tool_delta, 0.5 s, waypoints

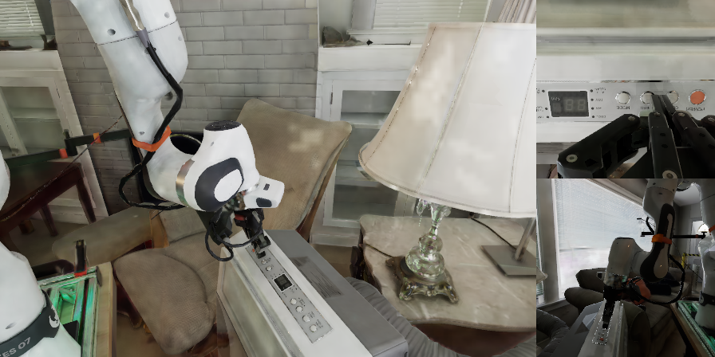R -32 509 597, 16 98 11, -45 -2 89, 0. Camera 793, -1 46 89, 100 2 0

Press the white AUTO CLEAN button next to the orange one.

R499521514500499499499
